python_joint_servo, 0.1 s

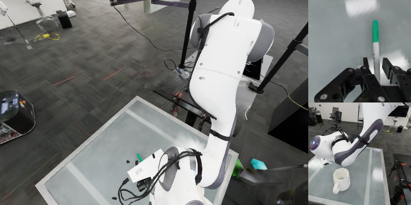R joints 14 54 -2 -83 -32 114 -41, 639 20 16, -17 -56 -81, -95 30 -1, 32. Camera 756 150 686, -51 -40 -76, -61 79 0
arm.servo_j([0.238, 0.942, -0.029, -1.445, -0.557, 1.982, -0.719])
arm.gripper.move(0.032)

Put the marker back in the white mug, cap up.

arm.servo_j([0.188, 0.864, -0.002, -1.532, -0.529, 2.051, -0.753])
